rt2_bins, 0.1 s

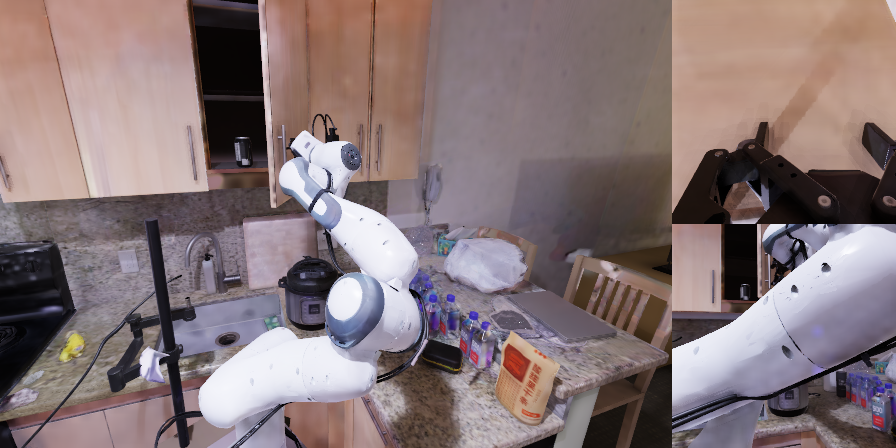R 364 362 719, 13 98 -13, -4 -13 -99, 85. Camera -264 -537 836, 66 69 -29, 73 -69 0

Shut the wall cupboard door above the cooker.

0 121 145 128 127 128 122 0
